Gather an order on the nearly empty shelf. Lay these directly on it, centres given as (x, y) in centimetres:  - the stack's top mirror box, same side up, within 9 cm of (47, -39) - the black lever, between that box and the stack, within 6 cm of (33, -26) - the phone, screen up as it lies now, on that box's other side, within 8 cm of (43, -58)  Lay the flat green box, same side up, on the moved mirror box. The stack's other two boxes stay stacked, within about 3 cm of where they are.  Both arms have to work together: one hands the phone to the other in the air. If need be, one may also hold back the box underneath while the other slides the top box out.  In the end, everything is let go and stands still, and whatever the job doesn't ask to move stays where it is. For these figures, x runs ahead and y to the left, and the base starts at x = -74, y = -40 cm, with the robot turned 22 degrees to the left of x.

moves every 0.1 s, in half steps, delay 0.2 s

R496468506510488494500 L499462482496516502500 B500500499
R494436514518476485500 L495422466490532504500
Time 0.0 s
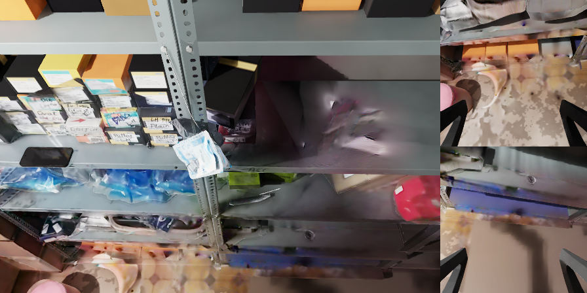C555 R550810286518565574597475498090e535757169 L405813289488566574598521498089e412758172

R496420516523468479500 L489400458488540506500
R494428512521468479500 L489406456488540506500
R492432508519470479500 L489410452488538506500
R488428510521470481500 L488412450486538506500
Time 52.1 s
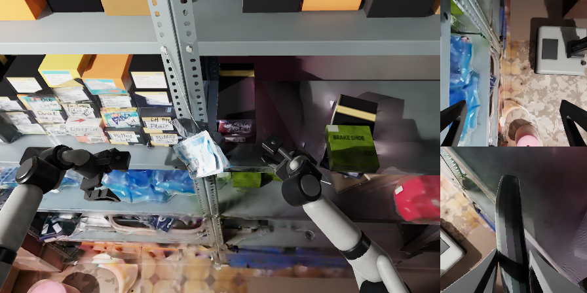C555 R538696369484586549572476565030e577680279 L425689351544590499498500400089e394648261

R503490572502526500490
R503492572502524502490
R501496570502522500490
R502498566502522498490
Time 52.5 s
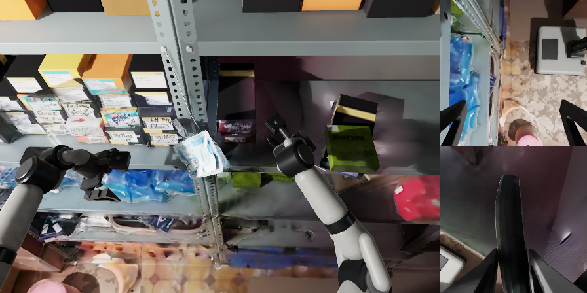C555 R541696383493586551583477550030e566675288 L425689351544590499498500400089e394648261

R498496556502518498490
R493494541504510500490
R496498530504504500490
R500504526e476484504
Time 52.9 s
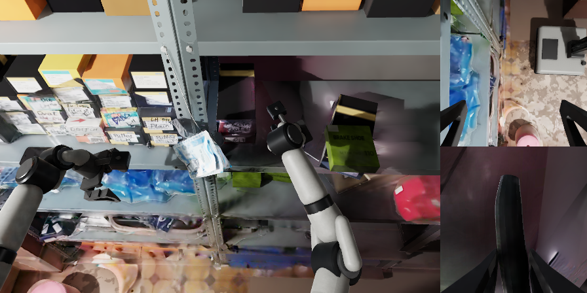C555 R542698394501586550590477537030e553673296 L425689351544590499498500400089e394648261

R503510522502504500490e478482503
R497504516
R493498513
R493500511
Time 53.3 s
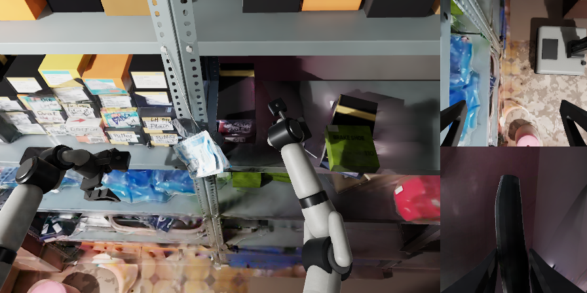C555 R544700398503586551591477534030e549671297 L425689351544590499498500400089e394648261

R499504508
R501508508
R500510506
R500512504e500494496
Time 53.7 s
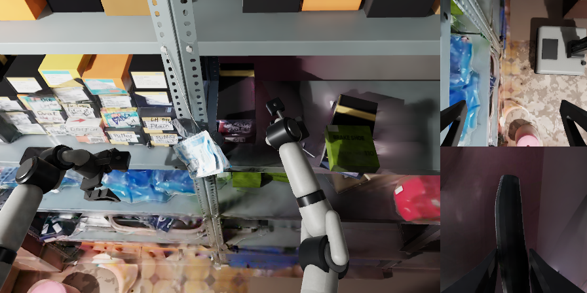C555 R542701400503586551591477535030e547671298 L425689351544590499498500400089e394648261

R500504504502500500519e500490496
R504494504502500500519
R506492504502500500518
R506494504
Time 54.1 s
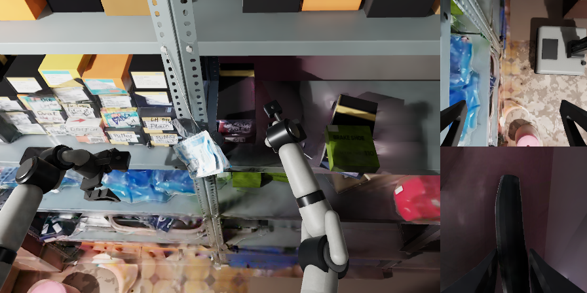C555 R541704400502586551591477535037e547671297 L425689351544590499498500400089e394648261

R506496504
R504496504
hold
hold
